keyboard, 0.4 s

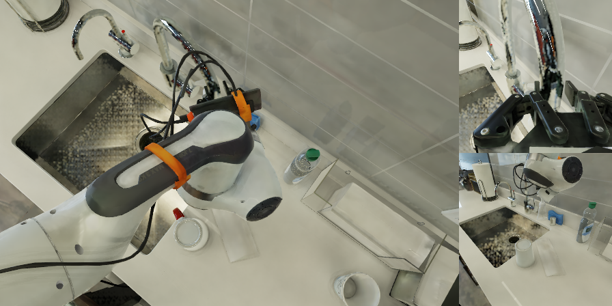R -33 697 354, -27 42 87, 95 -1 30, 42. Camera 940, 0 96 27, 100 0 0

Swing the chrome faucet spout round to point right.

> d11 r20 s37 z30
